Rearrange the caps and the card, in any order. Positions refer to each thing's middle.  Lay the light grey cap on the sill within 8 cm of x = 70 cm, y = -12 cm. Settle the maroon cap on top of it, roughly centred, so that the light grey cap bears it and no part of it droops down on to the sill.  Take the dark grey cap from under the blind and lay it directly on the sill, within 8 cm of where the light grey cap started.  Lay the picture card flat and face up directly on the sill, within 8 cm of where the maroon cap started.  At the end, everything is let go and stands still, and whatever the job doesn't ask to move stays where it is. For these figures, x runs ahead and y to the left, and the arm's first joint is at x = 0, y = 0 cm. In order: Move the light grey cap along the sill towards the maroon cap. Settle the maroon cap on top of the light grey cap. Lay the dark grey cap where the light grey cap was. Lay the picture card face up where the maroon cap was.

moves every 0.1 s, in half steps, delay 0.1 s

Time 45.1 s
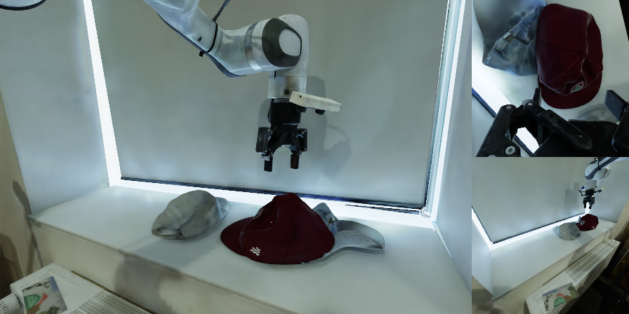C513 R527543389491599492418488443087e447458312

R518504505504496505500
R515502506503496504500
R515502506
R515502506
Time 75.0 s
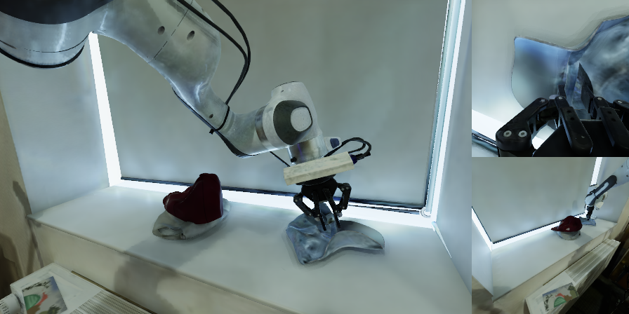C513 R556576379528595490408530525028e448470318

R532528512505502496500
R529524513506502497500
R527518514506500497500
R527516514506500497500
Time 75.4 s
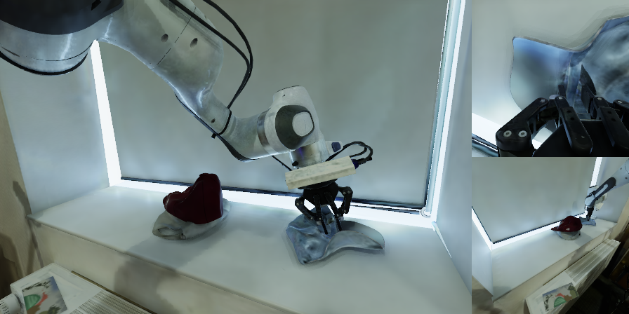C513 R557578379528595490408530525028e449472318

R526514516506500497500
R524514515506500497500
R522512514
R518506514
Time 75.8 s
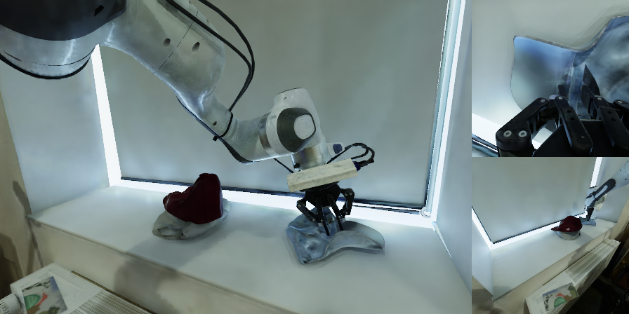C513 R558579379529595490408531525028e450473318

R511498513
R506494510
R501492507
R496494503
